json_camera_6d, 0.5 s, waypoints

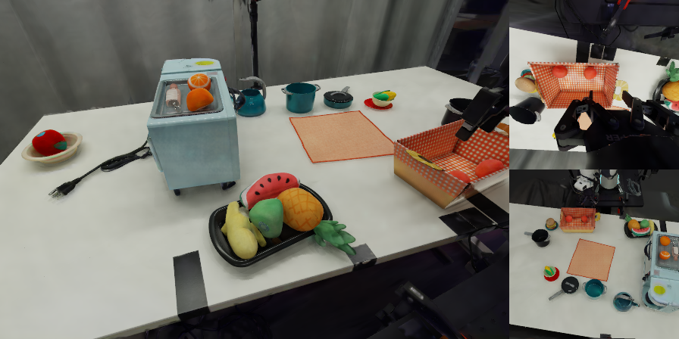R 427 -72 483, -5 69 72, -91 26 -31, 72. Camera 437, -3 -78 -63
{"arm": {"position": [0.427, -0.072, 0.483], "rotation": [0.407, 0.673, -0.618, -0.912, 0.263, -0.315], "gripper": 0.072}}

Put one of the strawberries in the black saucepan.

{"arm": {"position": [0.477, -0.052, 0.499], "rotation": [0.263, 0.694, -0.670, -0.965, 0.183, -0.189], "gripper": 0.071}}
